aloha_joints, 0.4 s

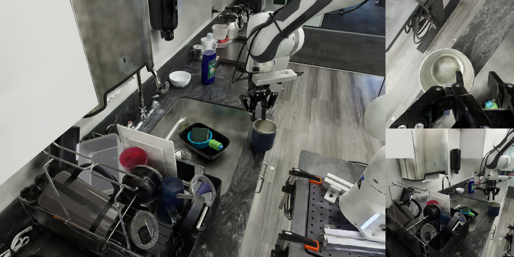R joints -77 5 46 -139 2 127 21, 372 -188 147, -18 22 -96, 81 59 -1, 38. Camera 308 590 705, 29 -71 -63, -92 -38 0
[-1.335, 0.091, 0.809, -2.423, 0.037, 2.218, 0.369, 0.43]

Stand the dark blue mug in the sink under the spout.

[-1.338, 0.059, 0.815, -2.433, 0.083, 2.226, 0.347, 0.43]
